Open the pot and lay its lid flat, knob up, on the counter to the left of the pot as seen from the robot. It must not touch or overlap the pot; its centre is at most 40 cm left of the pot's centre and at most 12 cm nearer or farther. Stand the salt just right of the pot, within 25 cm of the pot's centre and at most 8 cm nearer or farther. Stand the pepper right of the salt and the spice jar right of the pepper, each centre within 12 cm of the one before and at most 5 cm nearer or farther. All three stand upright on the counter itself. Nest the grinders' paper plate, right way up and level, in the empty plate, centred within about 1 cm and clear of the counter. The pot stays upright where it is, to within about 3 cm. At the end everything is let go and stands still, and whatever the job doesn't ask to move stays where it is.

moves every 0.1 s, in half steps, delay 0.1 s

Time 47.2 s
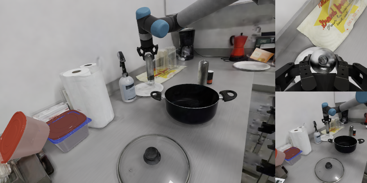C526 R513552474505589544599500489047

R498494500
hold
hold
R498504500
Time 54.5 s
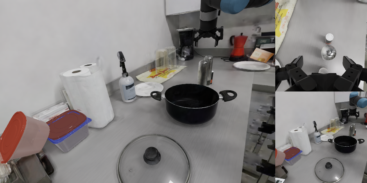C526 R593539442519590539587503451085

R496488500
R498492500
R500496500
hold
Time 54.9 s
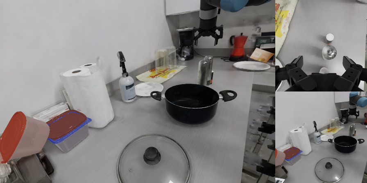C526 R592537442519590539587504451085

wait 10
R496504501
R485508504502504502500
R467516510501508506500
R444526515504516513500
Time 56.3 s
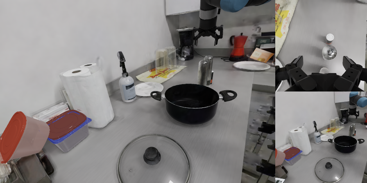C526 R592538442519590539587504450085

R419536522506522517500
R394546525505530523500
R372558526507534527500
R352570526506540531500
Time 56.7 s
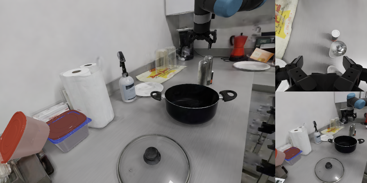C526 R584542444516590539582510444085

R334580522506544535500
R321590516505548537500
R310600507503552539500
R303608498503554539500
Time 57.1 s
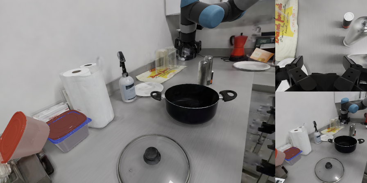C526 R565551447511591539569521431085

R298616487501554538500
R299620477499554538500
R303622467498552536500
R311620460498552534500
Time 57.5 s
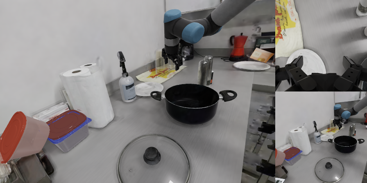C526 R542565446505592538548531418085

R322618454496548532500
R339610450496546530500
R357600450495540526500
R377588452495536524500
